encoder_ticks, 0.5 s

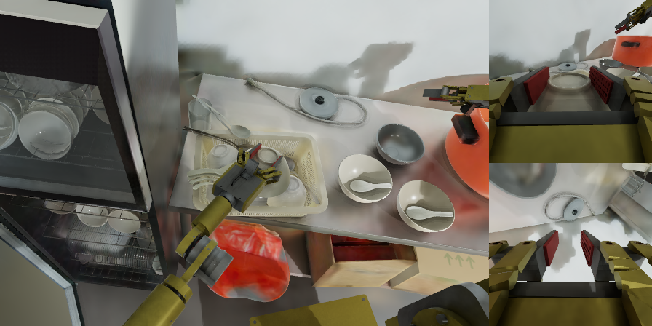R joints -68 83 -103 116 25 -82 34, 640 -308 262, 69 43 -58, -7 84 54, 35. L joints -83 -53 130 -114 -15 5 -8, 542 212 189, 69 -70 -19, -71 -70 1, 61. Camera 38 465 939, 53 -20 -82, -20 -97 10
1279,2998,876,3372,2330,1110,2430,35,1105,1447,3525,746,1878,2099,1954,61

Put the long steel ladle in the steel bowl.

1279,2998,876,3372,2330,1110,2430,35,1107,1447,3526,752,1876,2088,1956,76
